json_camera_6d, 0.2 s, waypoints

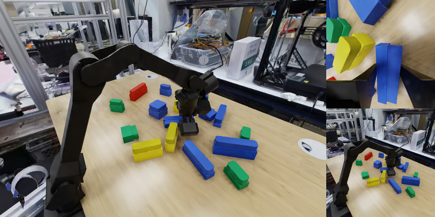R 86 44 626, 3 48 88, 8 87 -48, 38. Camera 414, -4 -83 -55
{"arm": {"position": [0.086, 0.044, 0.626], "rotation": [0.996, -0.087, 0.014, 0.083, 0.874, -0.478], "gripper": 0.038}}

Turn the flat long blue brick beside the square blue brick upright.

{"arm": {"position": [0.086, 0.040, 0.622], "rotation": [0.996, -0.087, 0.014, 0.083, 0.874, -0.479], "gripper": 0.035}}
